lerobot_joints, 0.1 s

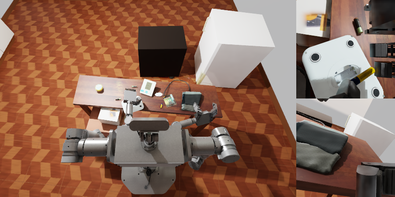R joints -111 104 -141 105 51 117 128, 361 -437 116, 94 -2 -35, 12 95 27, 123, tips -60 -29 152, -103 -170 146, -78 -189 142, -6 -90 64. L joints -97 -99 -39 92 -113 59 -48, 448 142 76, -10 5 -99, 90 44 -7, 33, tips -57 87 124, -63 132 123, -35 144 124, -11 105 32. Camera -151 7 1247, 46 -1 -89, -1 -100 0
{"right_j1.pos": -110.6, "right_j2.pos": 104.1, "right_j3.pos": -141.3, "right_j4.pos": 104.6, "right_j5.pos": 51.5, "right_j6.pos": 116.6, "right_j7.pos": 127.7, "right_grip.pos": 99, "right_thumb_x.pos": -60.4, "right_thumb_y.pos": -29.0, "right_thumb_z.pos": 151.9, "right_index_x.pos": -102.9, "right_index_y.pos": -169.6, "right_index_z.pos": 146.1, "right_middle_x.pos": -77.8, "right_middle_y.pos": -189.1, "right_middle_z.pos": 142.4, "right_ring_x.pos": -5.6, "right_ring_y.pos": -89.9, "right_ring_z.pos": 63.8, "left_j1.pos": -96.9, "left_j2.pos": -99.2, "left_j3.pos": -38.6, "left_j4.pos": 91.7, "left_j5.pos": -112.8, "left_j6.pos": 59.0, "left_j7.pos": -48.3, "left_grip.pos": 26, "left_thumb_x.pos": -56.8, "left_thumb_y.pos": 87.1, "left_thumb_z.pos": 124.1, "left_index_x.pos": -63.2, "left_index_y.pos": 132.2, "left_index_z.pos": 123.1, "left_middle_x.pos": -35.1, "left_middle_y.pos": 144.1, "left_middle_z.pos": 124.2, "left_ring_x.pos": -11.2, "left_ring_y.pos": 105.0, "left_ring_z.pos": 32.2}

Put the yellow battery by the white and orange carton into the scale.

{"right_j1.pos": -110.6, "right_j2.pos": 104.1, "right_j3.pos": -141.3, "right_j4.pos": 104.6, "right_j5.pos": 51.5, "right_j6.pos": 116.6, "right_j7.pos": 127.7, "right_grip.pos": 99, "right_thumb_x.pos": -60.4, "right_thumb_y.pos": -28.3, "right_thumb_z.pos": 152.0, "right_index_x.pos": -103.0, "right_index_y.pos": -169.8, "right_index_z.pos": 146.0, "right_middle_x.pos": -77.8, "right_middle_y.pos": -189.1, "right_middle_z.pos": 142.4, "right_ring_x.pos": -5.6, "right_ring_y.pos": -89.9, "right_ring_z.pos": 63.8, "left_j1.pos": -97.2, "left_j2.pos": -99.6, "left_j3.pos": -36.2, "left_j4.pos": 91.2, "left_j5.pos": -113.6, "left_j6.pos": 63.2, "left_j7.pos": -47.3, "left_grip.pos": 25, "left_thumb_x.pos": -56.7, "left_thumb_y.pos": 86.5, "left_thumb_z.pos": 124.7, "left_index_x.pos": -63.3, "left_index_y.pos": 132.3, "left_index_z.pos": 123.1, "left_middle_x.pos": -34.9, "left_middle_y.pos": 143.5, "left_middle_z.pos": 124.0, "left_ring_x.pos": -11.2, "left_ring_y.pos": 105.0, "left_ring_z.pos": 32.3}
